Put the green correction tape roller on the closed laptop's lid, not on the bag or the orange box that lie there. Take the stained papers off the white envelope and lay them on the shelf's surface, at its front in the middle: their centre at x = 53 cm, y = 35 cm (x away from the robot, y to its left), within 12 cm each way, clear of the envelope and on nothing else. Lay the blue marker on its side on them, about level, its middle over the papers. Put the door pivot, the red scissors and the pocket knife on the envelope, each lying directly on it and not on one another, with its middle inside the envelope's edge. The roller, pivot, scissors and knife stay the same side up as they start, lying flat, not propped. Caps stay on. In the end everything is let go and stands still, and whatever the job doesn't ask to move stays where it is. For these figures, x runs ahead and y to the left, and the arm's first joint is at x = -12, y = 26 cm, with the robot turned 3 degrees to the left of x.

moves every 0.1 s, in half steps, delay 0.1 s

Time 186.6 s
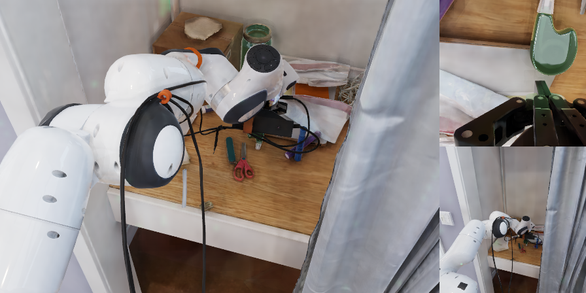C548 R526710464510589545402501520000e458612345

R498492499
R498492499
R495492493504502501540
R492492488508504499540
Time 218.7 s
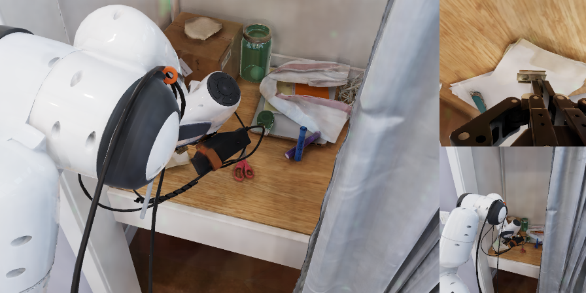C548 R468702428467586539427503432008e460572320

R464510566493490502493
R465512569493490502493
R460514578492488501493
R467512563492492501493
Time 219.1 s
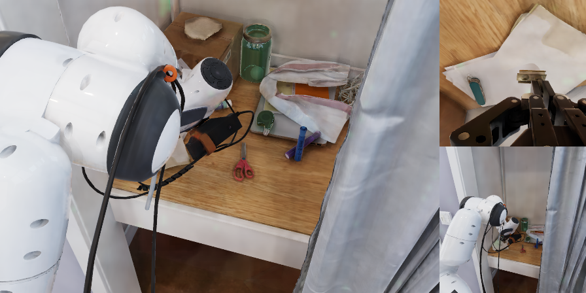C548 R463702439464586537431503428008e460577325

R464516566492490501493
R463520571492490501493
R461522579493488499493
R470520563493490499493
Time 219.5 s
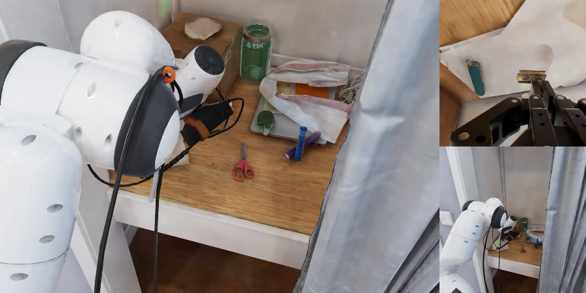C548 R457703449462585535435502424008e458583331

R467526566493490499493
R465530569491490498493
R465532575491488498493
R468530564491490498493
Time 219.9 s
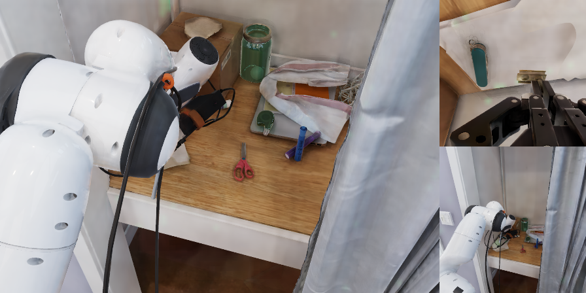C548 R451706459459585533440502420008e457592337

R474538554493492497493
R482542542493494497493
R486542533493494497493
R489538527491496495493
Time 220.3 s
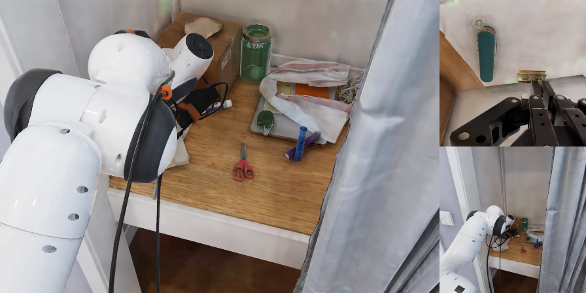C548 R447710467458585532443502418008e455601342

R490532522491496495493
R491526518491496495493
R489522514491498495493
R490520512491498495493
